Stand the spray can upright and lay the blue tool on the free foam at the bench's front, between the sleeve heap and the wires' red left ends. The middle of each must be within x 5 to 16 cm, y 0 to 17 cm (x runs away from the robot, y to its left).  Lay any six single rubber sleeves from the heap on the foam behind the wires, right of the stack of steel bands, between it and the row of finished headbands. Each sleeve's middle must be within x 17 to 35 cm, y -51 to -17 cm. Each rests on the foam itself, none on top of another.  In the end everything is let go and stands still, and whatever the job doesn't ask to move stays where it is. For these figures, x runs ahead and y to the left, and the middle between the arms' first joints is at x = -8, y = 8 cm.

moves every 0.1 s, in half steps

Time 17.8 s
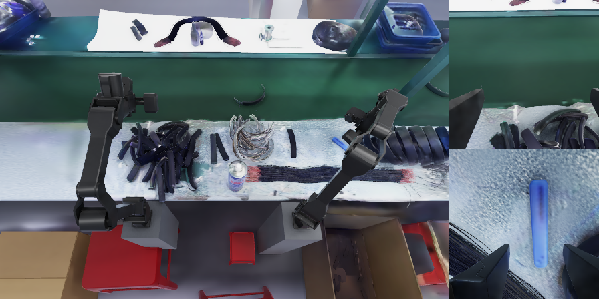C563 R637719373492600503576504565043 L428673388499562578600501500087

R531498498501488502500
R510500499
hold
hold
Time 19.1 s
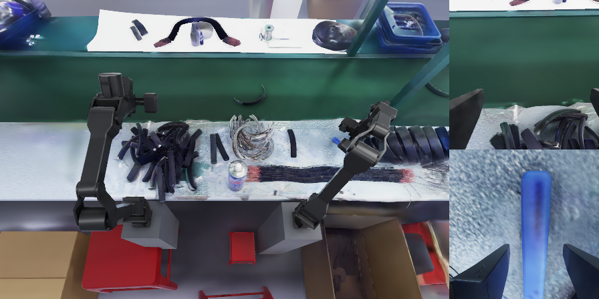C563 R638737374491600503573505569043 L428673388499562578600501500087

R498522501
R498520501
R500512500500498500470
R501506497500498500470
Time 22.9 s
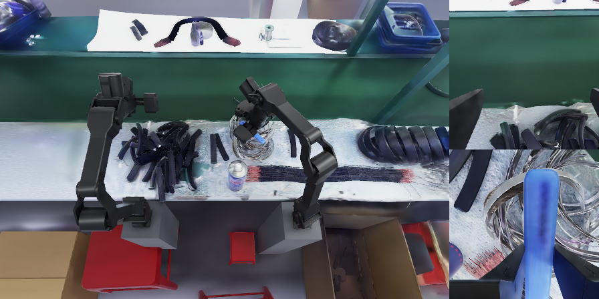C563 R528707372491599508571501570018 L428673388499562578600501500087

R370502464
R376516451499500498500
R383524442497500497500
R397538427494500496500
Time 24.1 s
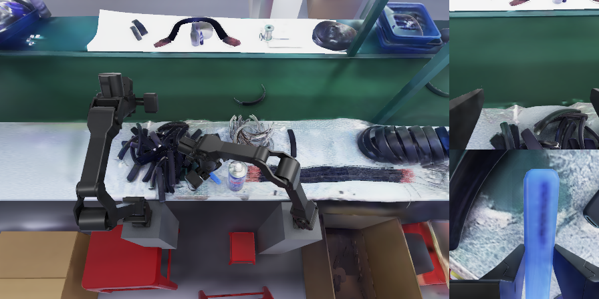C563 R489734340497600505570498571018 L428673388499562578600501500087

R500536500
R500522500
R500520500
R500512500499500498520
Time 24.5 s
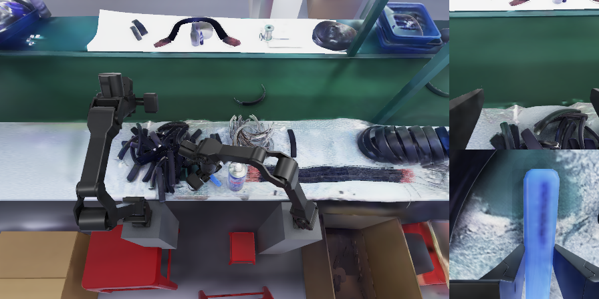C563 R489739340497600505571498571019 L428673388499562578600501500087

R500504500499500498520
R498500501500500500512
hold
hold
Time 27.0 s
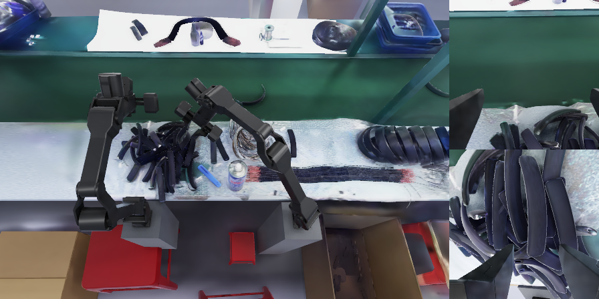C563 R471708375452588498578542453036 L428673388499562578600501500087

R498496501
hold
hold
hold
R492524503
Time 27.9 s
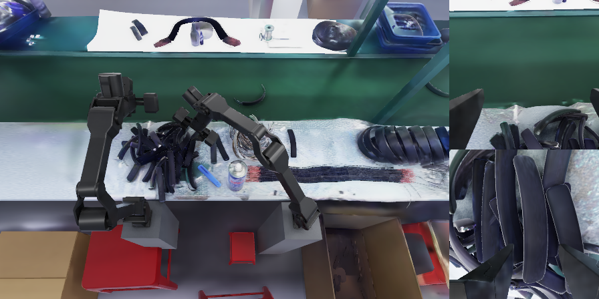C563 R467719375452588498579541454036 L428673388499562578600501500087

R481538500
R484528501
R485524499
R492512501500500500481
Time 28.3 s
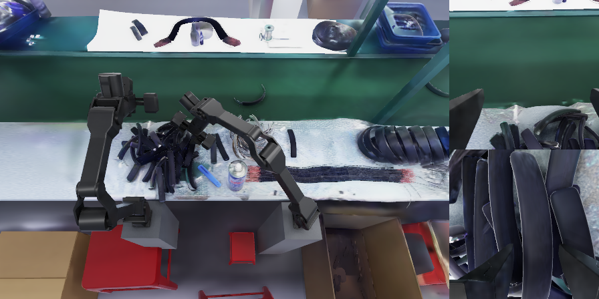C563 R464725375453588498579541454031 L428673388499562578600501500087

R498506501500500500481
R500500500500500500491
hold
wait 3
R506482500500500500495
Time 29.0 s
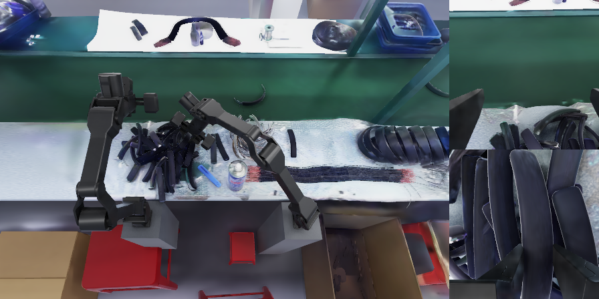C563 R464725375453588498579541454020 L428673388499562578600501500087

R511466501500500500507
R515452501
R515446499
R515450499
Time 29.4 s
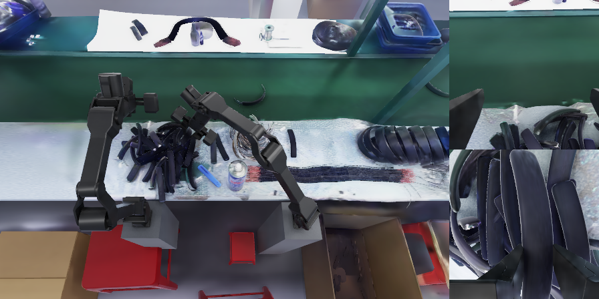C563 R467715375452588498579541454020 L428673388499562578600501500087

R513454500
R506474500
R502492499
hold
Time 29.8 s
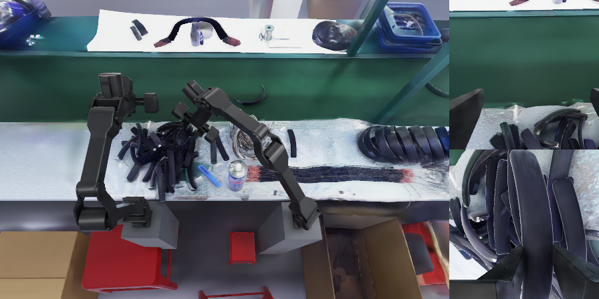C563 R468711375452588498578542454020 L428673388499562578600501500087

hold
R526500502503498497500
R554498505506496492500
R594492509510494486500
R618486511512494485500
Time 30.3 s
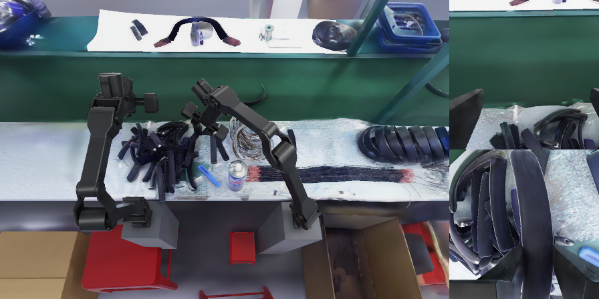C563 R481710376457590500582539459020 L428673388499562578600501500087

R634488510513492483500
R637488511514492480500
R639490510514492480500
R640490510514490480500
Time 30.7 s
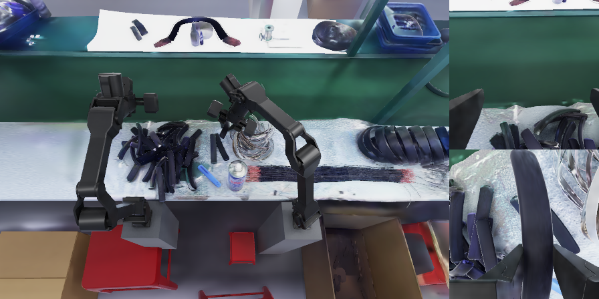C563 R508706378468594507589532467020 L428673388499562578600501500087

R640494510516490480500
R640496510518490477500
R641502505517490475500
R639502506519488475500
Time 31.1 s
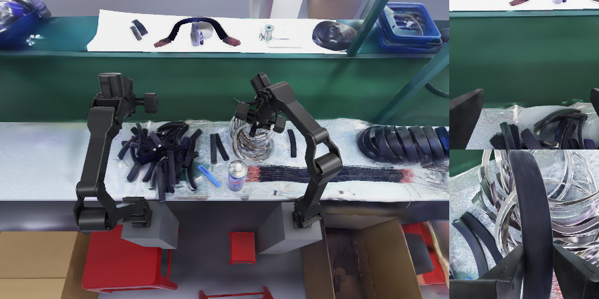C563 R536706380481597515595522478020 L428673388499562578600501500087

R640510501518488477500
R639514500516490480500
R639522498513492483500
R635528494511494484500
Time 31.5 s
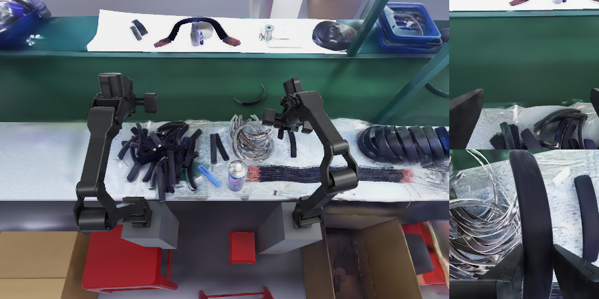C563 R561708379490597523598513486020 L428673388499562578600501500087

R631542488511494484500
R626550485513492483500
R601558485512492485500
R578558486512492485500
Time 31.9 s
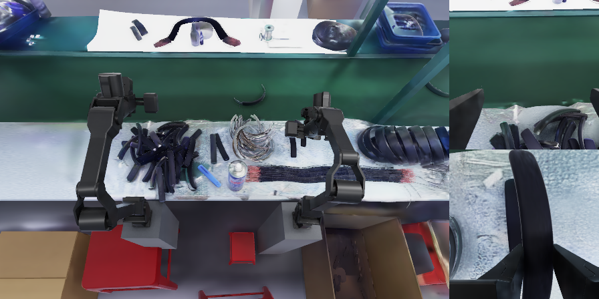C563 R587719376500595532600503492020 L428673388499562578600501500087

R547562490508496491500
R532564494
R512558498
R506552498
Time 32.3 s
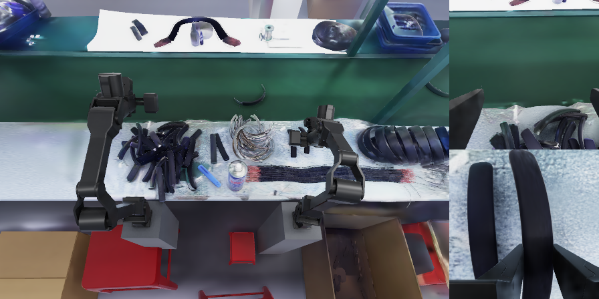C563 R592731375502594534600501493020 L428673388499562578600501500087

R503538501
R501528502
R500514500500500500517
R499506498500500500517
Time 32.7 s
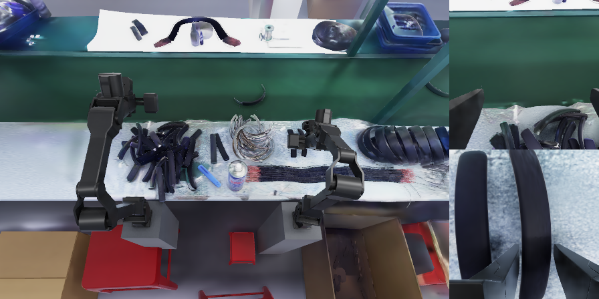C563 R592736375502594534600501493027 L428673388499562578600501500087

R500502500500500500509
hold
hold
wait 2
R498472494
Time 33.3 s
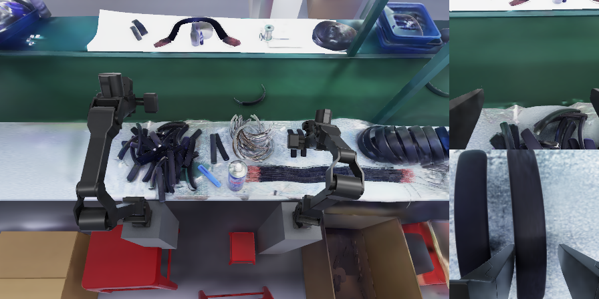C563 R592735375502594534600501493035 L428673388499562578600501500087

R496444489
R472428486499500503500
R451426485
R413440493496502512500
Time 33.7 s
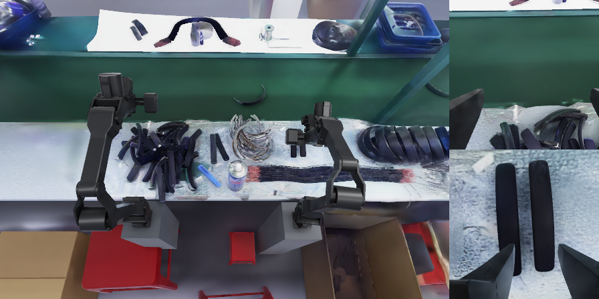C563 R585722373500594533600503494035 L428673388499562578600501500087

R387458498492504520500
R369468500491504522500
R367468500492504522500
R365468501492504522500
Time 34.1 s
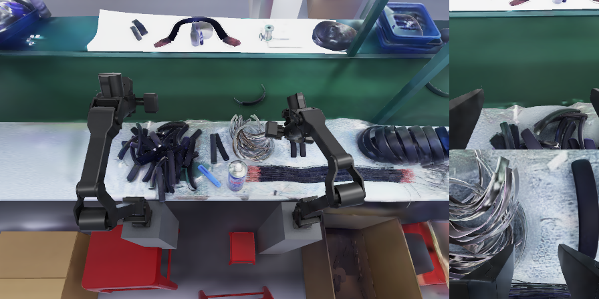C563 R563716373490595529599513491035 L428673388499562578600501500087

R366470497491504522500
R365474493489504523500
R364476491489504525500
R363478487490506527500
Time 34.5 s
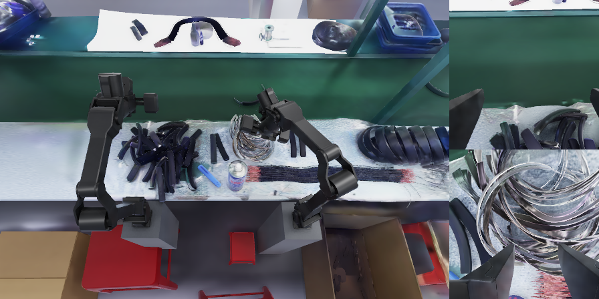C563 R533710372474594523594529485035 L428673388499562578600501500087

R363482483488506527500
R364486478489504525500
R365490476492504520500
R367496469493502517500
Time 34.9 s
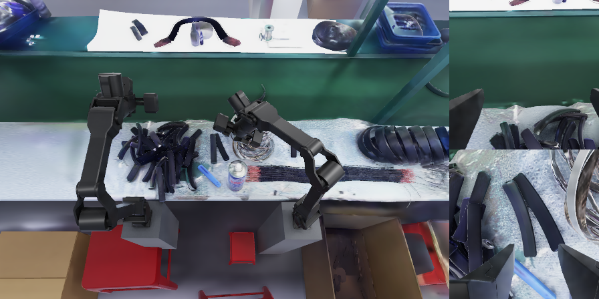C563 R506708368461590518588542480035 L428673388499562578600501500087

R367500463493502517500
R373508456493504517500
R378514450493504517500
R404516454494502513500
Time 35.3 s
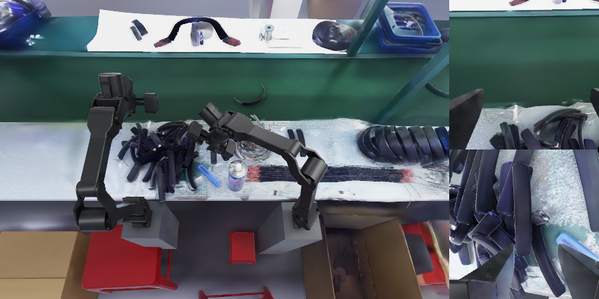C563 R481710358452586515583551476035 L428673388499562578600501500087

R425516460496502512500
R463508479498502507500
R489504493
hold
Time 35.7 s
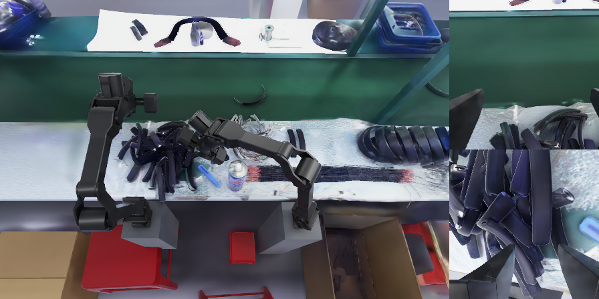C563 R474712355449585514580553474035 L428673388499562578600501500087

hold
hold
hold
R493526504
R485554507502498499500
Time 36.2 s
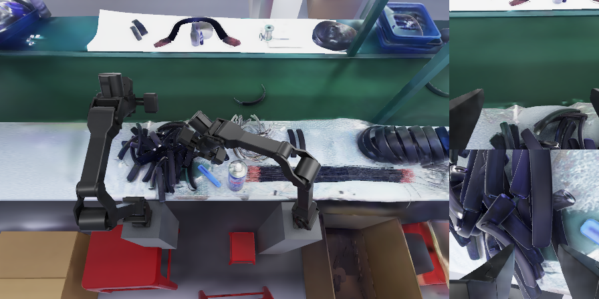C563 R474713355448584515580554474035 L428673388499562578600501500087

R482564508
R481558506
R481544506
R479538505
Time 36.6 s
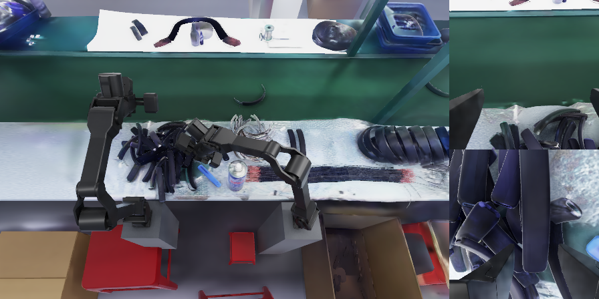C563 R470724356449585515581553476035 L428673388499562578600501500087

R480528504
R485522505
R492512503500500500482
R498506501500500500482
